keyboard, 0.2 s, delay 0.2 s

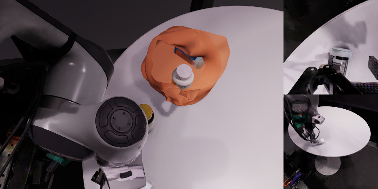R -68 741 171, -11 99 8, 46 -2 89, 64. Camera 801, 0 91 41, 100 0 0

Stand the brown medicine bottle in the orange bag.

> d15 r19 w19 q7 l2
